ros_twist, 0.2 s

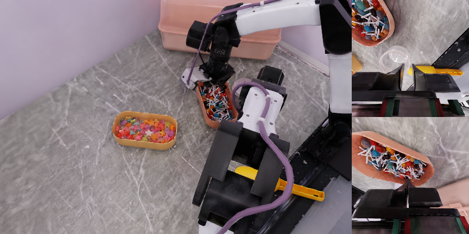R 347 -179 55, 2 7 -100, 99 -13 1, 2. L 158 -69 60, 15 -27 -95, -88 -48 0, 26. Camera -4 345 742, 42 -40 -81, -68 -73 0

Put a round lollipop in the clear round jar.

right_twist: {linear: {x: -0.001, y: 0.000, z: -0.002}, angular: {x: -0.02, y: -0.01, z: 0.00}}
right_gripper: {position: 0.000}
left_twist: {linear: {x: -0.005, y: 0.009, z: 0.117}, angular: {x: 0.02, y: 0.01, z: 0.01}}
left_gripper: {position: 0.026}
